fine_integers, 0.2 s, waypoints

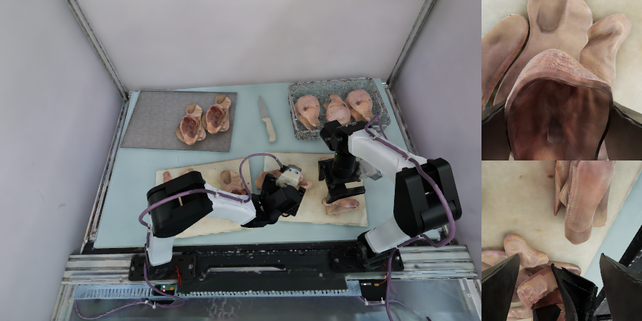R 206 -215 82, -10 -9 -99, -99 -9 10, 82. L 220 -83 28, 74 -38 -56, -48 -88 -3, 76. Camera -200 16 931, 53 4 -85, -2 -100 -6
20637,-21499,8248,22262,-20287,-209,8178,22005,-8281,2793,25256,-6611,13480,7577

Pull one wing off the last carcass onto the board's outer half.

25087,-17165,7115,24586,-21459,-2235,8336,21459,-6133,803,26218,-7401,12990,5404
